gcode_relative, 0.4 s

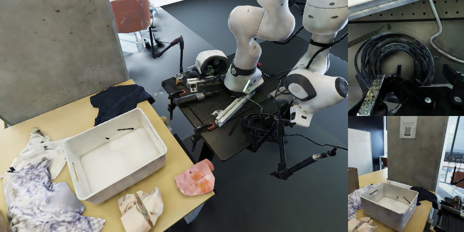R 8 261 146, 3 -35 -93, -100 -4 -1, 82. Camera 669 495 868, -28 -53 -80, -88 47 0

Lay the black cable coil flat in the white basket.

G91 G1 X0.3 Y-1.1 Z-8.3 A0.0 B0.0 C-0.2 S81.8
